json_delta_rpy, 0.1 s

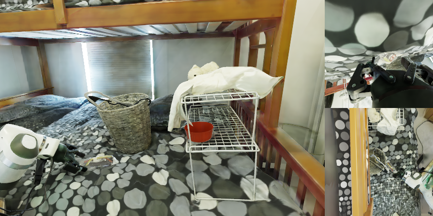R 398 338 28, 75 2 -66, 20 95 25, 87. Camera 231 -491 504, 57 77 -28, 80 -60 -2

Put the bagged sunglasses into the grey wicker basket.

{"arm": {"position": {"x": 1.0, "y": -0.3, "z": -2.2}}}
